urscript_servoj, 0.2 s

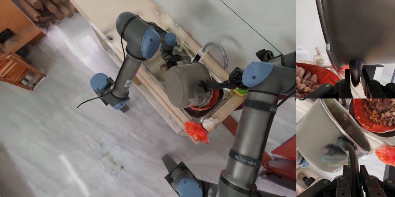R joints -55 -103 -61 -114 118 8, 443 -101 1159, -38 30 -88, 33 -84 -43, 21. L joints -83 -128 -103 -137 28 -186, 405 78 834, -37 -93 7, -90 38 22, 19. Camera 27 -29 1819, 14 17 -97, 76 -65 0
servoj([-0.9552, -1.7950, -1.0697, -1.9946, 2.0600, 0.1324]) # right
rq_move(194) # right
servoj([-1.4537, -2.2357, -1.8031, -2.3946, 0.4964, -3.2446]) # left
rq_move(199) # left

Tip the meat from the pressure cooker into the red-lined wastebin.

servoj([-0.9067, -1.7661, -1.0888, -1.9658, 2.0214, 0.1717]) # right
rq_move(254) # right
servoj([-1.4406, -2.2236, -1.8134, -2.3864, 0.4960, -3.2019]) # left
rq_move(255) # left
